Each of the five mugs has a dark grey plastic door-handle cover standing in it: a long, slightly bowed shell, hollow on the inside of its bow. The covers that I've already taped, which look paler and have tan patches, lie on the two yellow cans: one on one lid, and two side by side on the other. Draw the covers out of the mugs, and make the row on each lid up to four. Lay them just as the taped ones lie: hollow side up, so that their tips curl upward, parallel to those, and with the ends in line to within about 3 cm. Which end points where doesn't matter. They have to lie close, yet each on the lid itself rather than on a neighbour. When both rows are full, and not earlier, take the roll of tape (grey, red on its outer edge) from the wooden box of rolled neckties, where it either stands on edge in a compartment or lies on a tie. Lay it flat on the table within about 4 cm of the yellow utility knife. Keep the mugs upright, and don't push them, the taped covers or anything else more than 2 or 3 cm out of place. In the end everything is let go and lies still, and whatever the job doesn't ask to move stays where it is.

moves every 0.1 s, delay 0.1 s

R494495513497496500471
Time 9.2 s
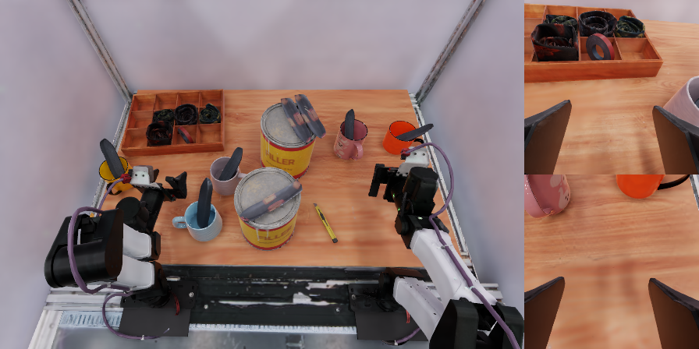C559 R592688356515546587599494486086 L429685364515500599598488485087

R487490525495492501471
R483484535494490501479
R479475542496488500500
R478475541495487500500
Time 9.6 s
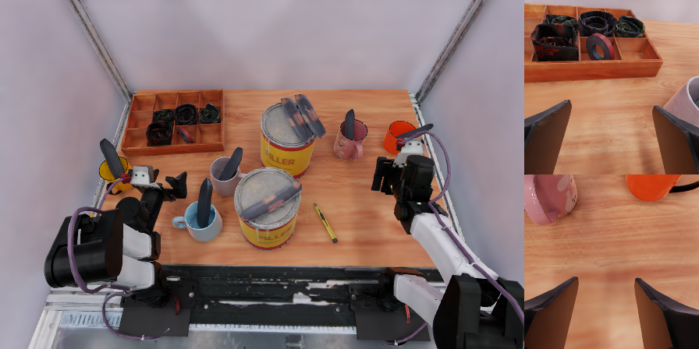C559 R589688362511553584599494491058 L429685364515500599598488485087

R479475538496487500500
R478479538494486500500
R477482536493485500500
R477484533493486500500
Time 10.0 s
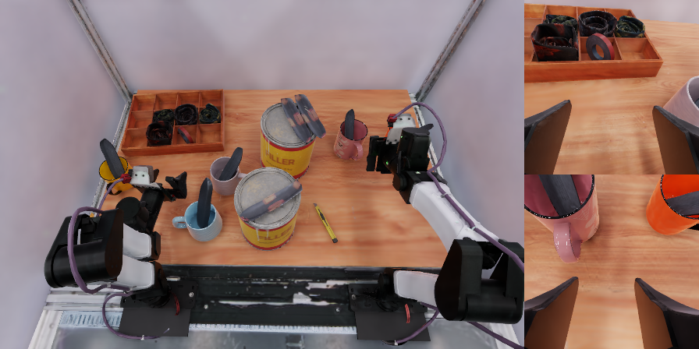C559 R584681375501557582600495502057 L429685364515500599598488485087

R476484534493486501500
R476485533493486501500
R478487528494487501500
R479487527494487500500
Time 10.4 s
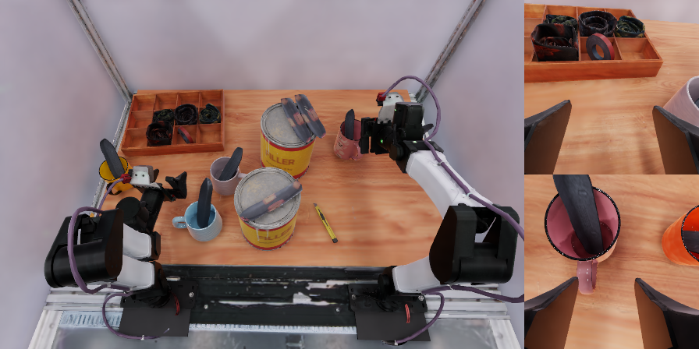C559 R578677386491563578599497514057 L429685364515500599598488485087

R480489522494488500500
R481488523495489500500
R484491516496491500500
R485493511496492500500
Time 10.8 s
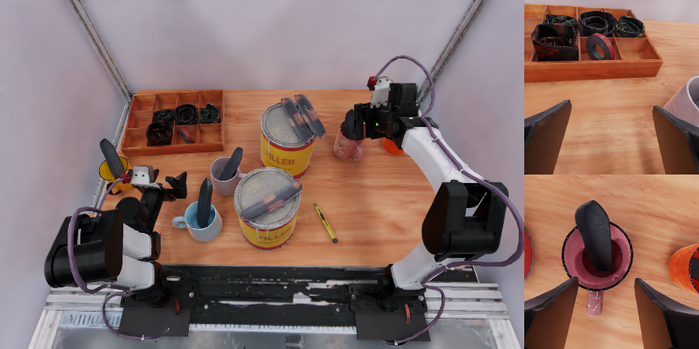C559 R574674395484566573597498523057 L429685364515500599598488485087

R487493510497492500500
R488492511498493501500
R489492511499493501500
R489492509499494501500
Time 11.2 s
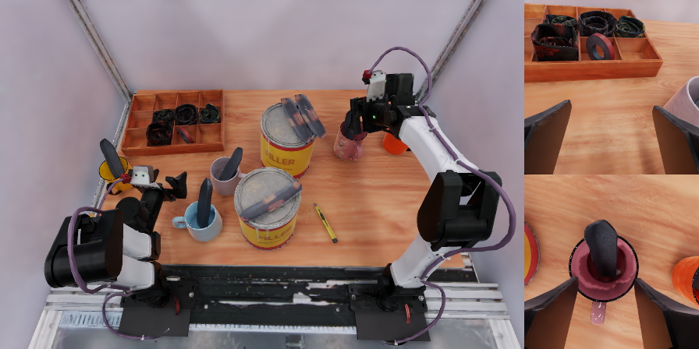C559 R572674398481569570596500527057 L429685364515500599598488485087

R489492509499494500500
R489491509499494500500
R489492509499494500500
R491493506500495500500
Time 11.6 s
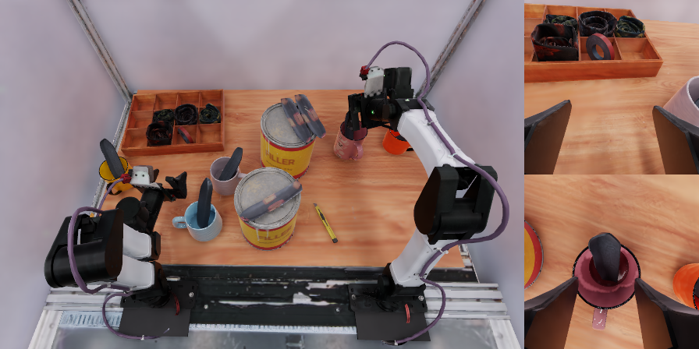C559 R570673401478570568595501530057 L429685364515500599598488485087

R493495503500496500500
R494495501500496500500
R494494502501496500500
R494494503501497500500
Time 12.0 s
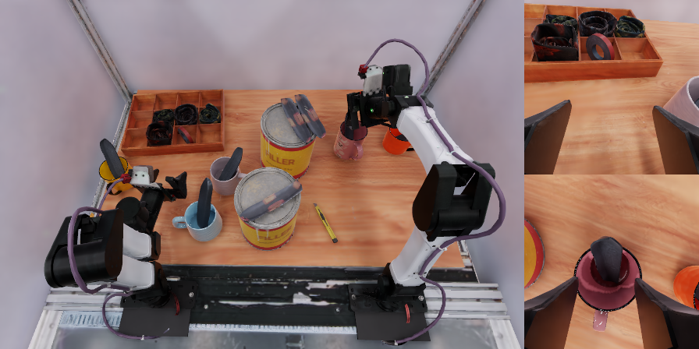C559 R570673401477571567595501531057 L429685364515500599598488485087

R494493504502497500500
R495494503502497500500
R496496502
R498499501
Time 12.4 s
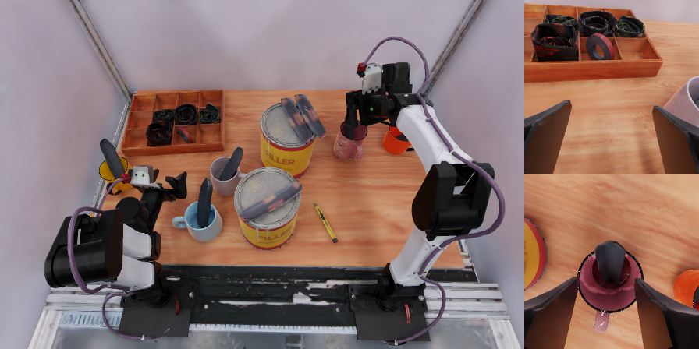C559 R569672402476570567594501533057 L429685364515500599598488485087

hold
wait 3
R500504507500500501500
R499508513499499501500
R499510516
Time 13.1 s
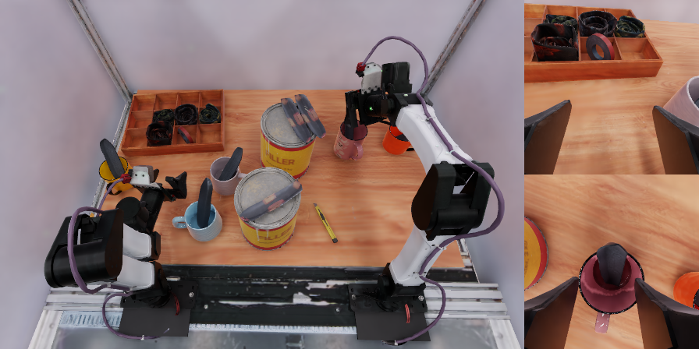C559 R568672402475570567594501535057 L429685364515500599598488485087

R499510515
R499508511500499501500
R499504509
R499502510
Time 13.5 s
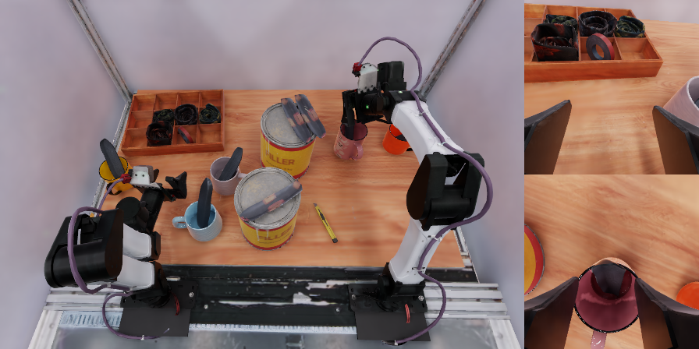C559 R567676406474572565593502536057 L429685364515500599598488485087

R499501509
R499501510
R498501510
R498500510503500500500
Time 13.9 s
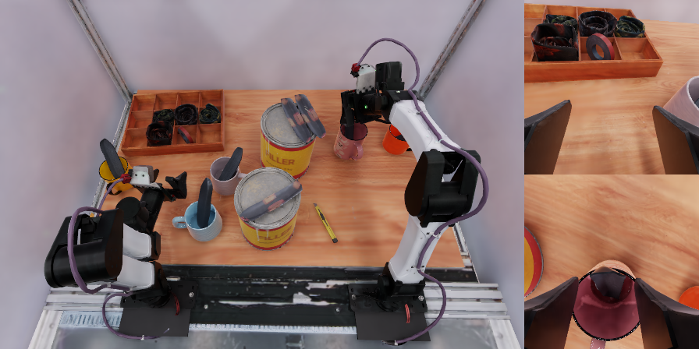C559 R567678408473572564593503536057 L429685364515500599598488485087

R498498509503500500500
R500497507503500500500
R501495506503500500500
R501495506503500500500
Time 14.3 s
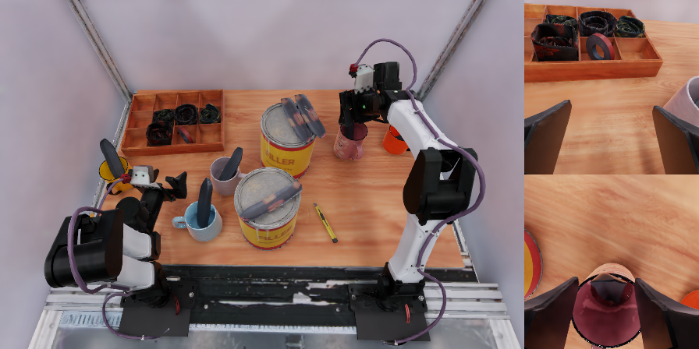C559 R566679409473572564593503536057 L429685364515500599598488485087

R501495505503500500500
R501496505
R501498504
R501498503
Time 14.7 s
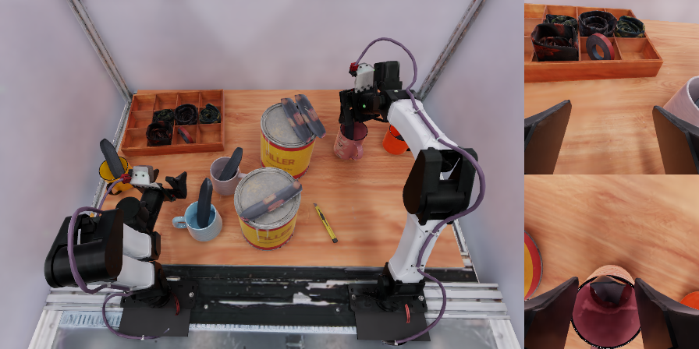C559 R566678409473571565593502537057 L429685364515500599598488485087

R501499502
hold
hold
hold
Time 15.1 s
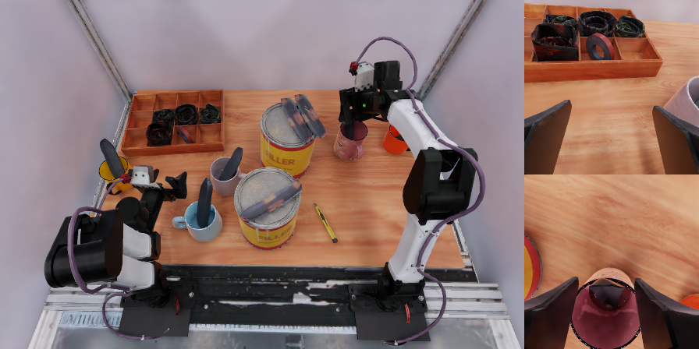C559 R566678410473570566593502537057 L429685364515500599598488485087

hold
R501501499500501500460 L500500500500500500472
R501501499500500500460 L500500500500500500472
R500501499500500500460 L500500500500500500480
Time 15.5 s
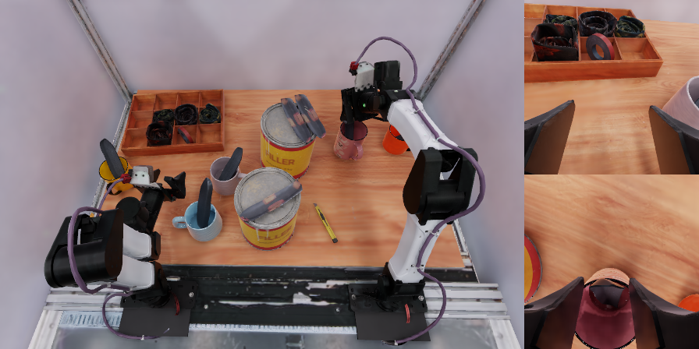C559 R566678410473570566593502537041 L429685364515500599598488485070

R501501499499500500464
R500501499499500500464
R500501499499500500464
hold
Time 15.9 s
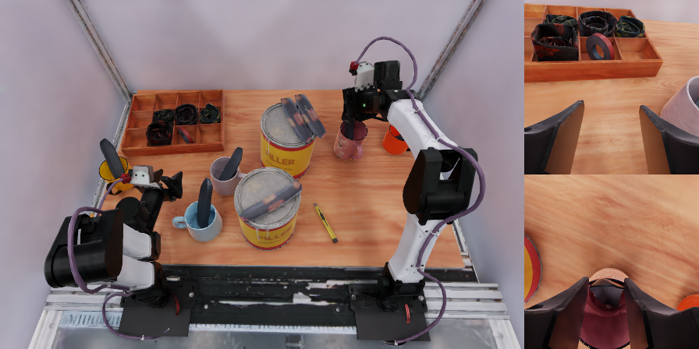C559 R566678410473570566593502537036 L429685364515500599598488485059

R501486496501503502490 L496499501500498501500
R503472493502505503490 L491499502499497501500
R504458491502508504490 L487498504499496502500
R505443491502510506490 L483496505499494502500
R506430493503512507490 L480494507500493503500
R508425493504513507490 L480492509500493504500
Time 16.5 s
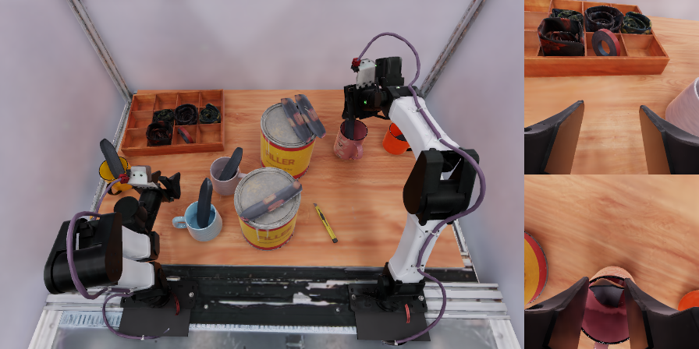C559 R566673410473570566594505534036 L427686364512502599598487488059

R509430484499515507490 L476491510500492505500
R510439476493517508490 L474490510500491506500
R510454474491516507490 L477491508500492505500
R506469465486517509490 L476492508499492505500
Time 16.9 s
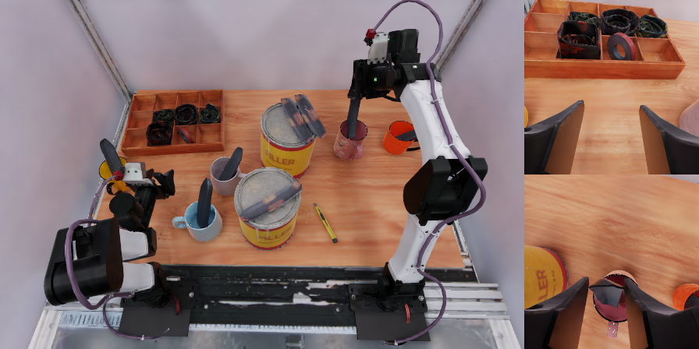C559 R566651410475565572596509526036 L422685365506504600599489495059

R503489456479517510490 L474492508499492505500
R503501460479515508490 L477491508499493505500
R499501457479515508490 L478490508500493505500
R495503453479515509490 L479490507499493505500
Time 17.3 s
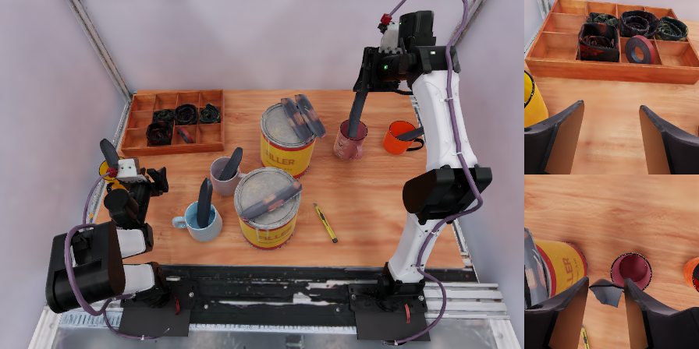C559 R566642402477570568597519514036 L416684367499506600600490502059

R495504458481514508490 L481490506500494505500
R491500454482514508490 L481489506500494505500
R487493450483514508490 L482489506500494505500
R487490452486513507490 L483489506500495505500
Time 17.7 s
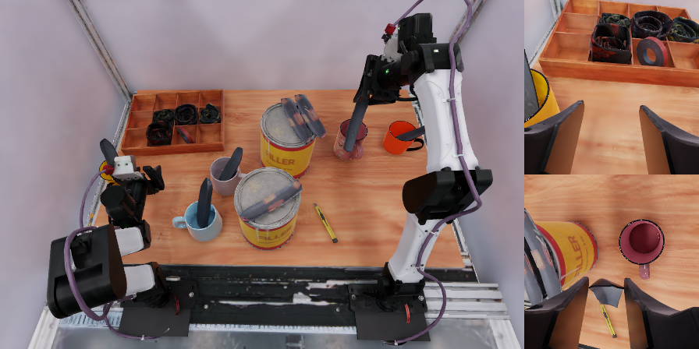C559 R565645393478579557596528499036 L412684367494509599599492507059

R486485447487513507490 L483488506501495505500
R487483443487514507490 L483488506501495505500
R489487445487513507490 L484488506501495505500
R487494444485514507490 L483487506501495505500
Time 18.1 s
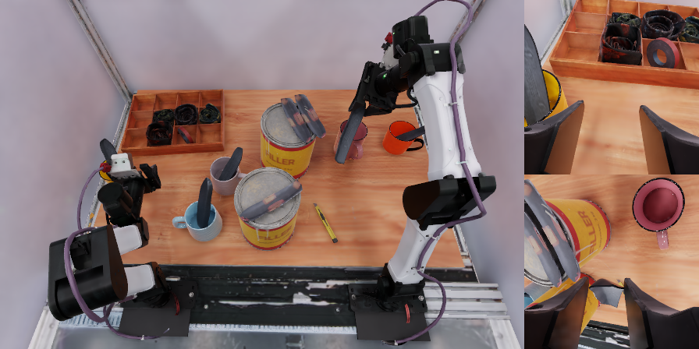C559 R560643382477584549593534487036 L409684368490510599599494510059

R486498444483514507490 L482487506501495505500
R487500448483514507490 L483487505501495505500
R485499447483514507490 L483487506501495505500
R484499445483515507490 L482487506501494505500
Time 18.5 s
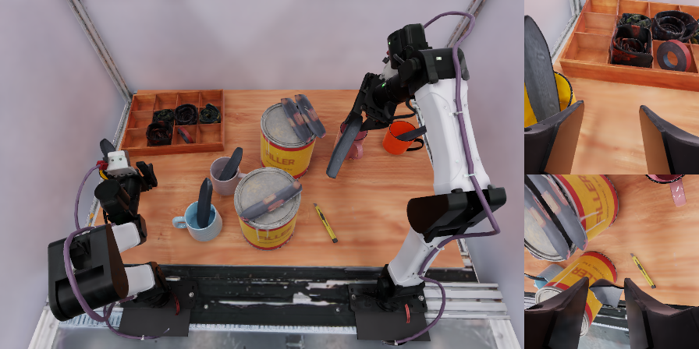C559 R555642370475588541589537474036 L405683369486512598599496514059

R485499448484513506490 L482486506501495505500
R481500447483514507490 L481486506501494505500
R480501448482515507490 L480487506500494505500
R481503452483514506490 L481488505500494505500
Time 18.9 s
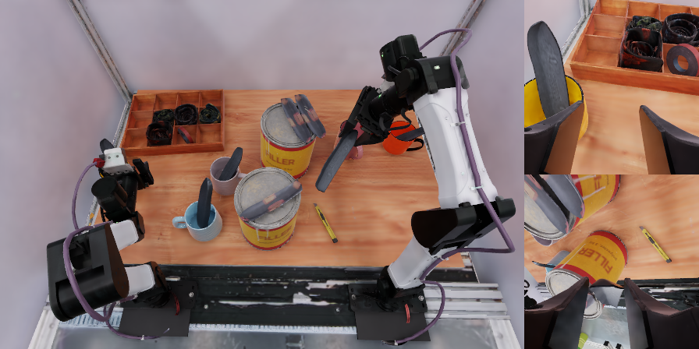C559 R550642358474591532584538460036 L402682370482512598598497518059

R479504451482515506490 L479489505500494505500
R478505451482516506490 L478489505500493505500
R481505455483515505490 L479490505499494504500
R479506455482516504490 L477490506499493505500
